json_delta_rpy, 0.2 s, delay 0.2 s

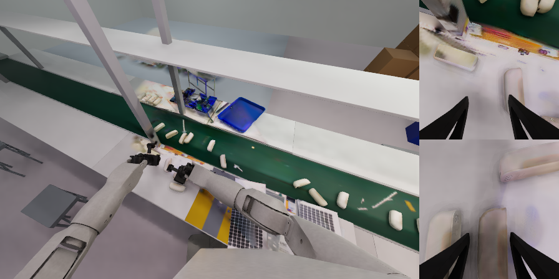R 499 277 38, 14 52 -84, 96 -27 -1, 53. L 597 432 111, 54 -5 -84, -10 -99 -1, 54. Base. Camera 162 59 918, 60 0 -80, 0 -100 0

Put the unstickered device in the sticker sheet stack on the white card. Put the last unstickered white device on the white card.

{"right": {"position": {"x": 11.4, "y": -39.4, "z": 30.6}, "rotation": {"roll": 0.9, "pitch": -0.9, "yaw": -2.7}, "grip": 0.61}, "left": {"position": {"x": 3.0, "y": -29.6, "z": 0.8}, "rotation": {"roll": -0.3, "pitch": -0.3, "yaw": 0.5}, "grip": 0.61}, "base": {"forward": 0.0, "left": 0.1, "turn_left": 0.0}}
